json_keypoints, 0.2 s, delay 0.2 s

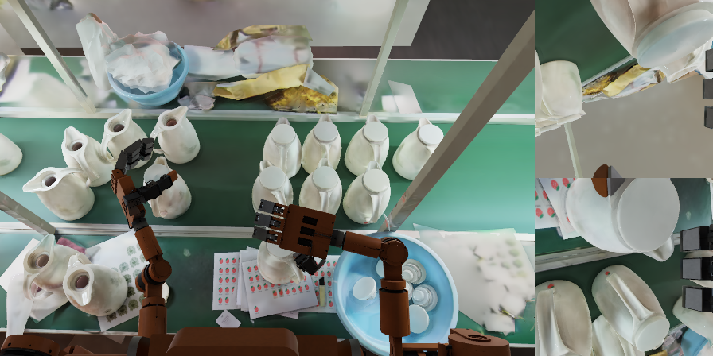R 361 -94 228, 17 -14 -97, -91 -41 -10, 89, tips -131 -40 141, -193 -140 128, -171 -171 124, -145 -197 111. L 572 285 285, 42 -88 -22, 66 46 -59, 115, tips -131 43 141, -208 171 112, -182 201 110, -153 225 99. Camera 27 -47 1271, 47 2 -88, 1 -100 -2
{"right": {"points": [340.3, -76.5, 344.6, 410.7, -71.8, 233.3, 311.5, -116.0, 222.2], "thumb": [-131.4, -39.8, 141.5], "index": [-192.8, -140.4, 128.2], "middle": [-170.9, -171.4, 123.6], "ring": [-145.3, -197.3, 111.1]}, "left": {"points": [521.2, 391.2, 311.0, 616.2, 316.6, 245.0, 527.2, 254.4, 324.8], "thumb": [-131.1, 42.5, 140.8], "index": [-207.5, 170.8, 111.6], "middle": [-182.4, 201.0, 110.2], "ring": [-152.8, 224.9, 99.3]}}

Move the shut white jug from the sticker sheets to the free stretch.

{"right": {"points": [337.4, -76.9, 340.8, 406.5, -71.8, 229.0, 308.9, -115.5, 218.4], "thumb": [-129.9, -41.2, 141.0], "index": [-193.5, -140.9, 128.0], "middle": [-171.4, -171.7, 123.4], "ring": [-145.3, -197.2, 111.2]}, "left": {"points": [520.1, 392.4, 313.5, 615.7, 318.7, 247.8, 527.3, 255.8, 326.3], "thumb": [-130.8, 42.6, 140.8], "index": [-207.0, 170.4, 112.1], "middle": [-182.3, 200.9, 110.3], "ring": [-152.9, 225.0, 99.3]}}
